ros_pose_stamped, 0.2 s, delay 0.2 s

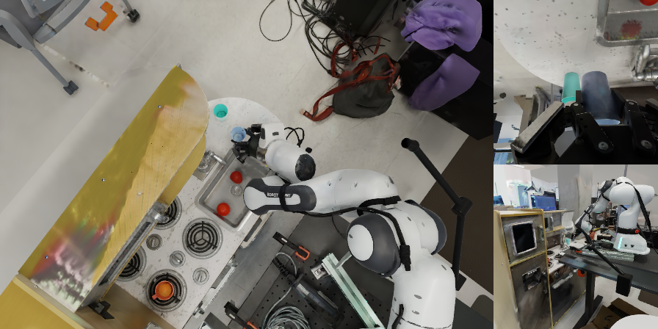R 661 -287 173, 64 0 -76, 0 100 1, 45. Camera 454 -63 1562, 10 -12 -99, -79 -62 0
pose: {position: {x: 0.6608, y: -0.2874, z: 0.1732}, orientation: {x: 0.003, y: 0.939, z: 0.002, w: 0.343}}
gripper: {position: 0.0446}

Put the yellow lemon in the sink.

pose: {position: {x: 0.6459, y: -0.2436, z: 0.2760}, orientation: {x: 0.026, y: 0.940, z: -0.007, w: 0.339}}
gripper: {position: 0.0041}
